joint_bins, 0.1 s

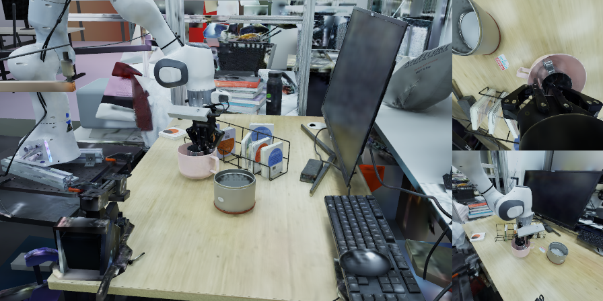R joints 0 16 -1 -135 0 154 -72, 530 -18 71, 5 -2 -100, -93 36 -6, 20. Camera 807 -1153 569, -17 91 -38, 98 18 0

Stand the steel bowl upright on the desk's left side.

128 128 128 128 128 128 128 55
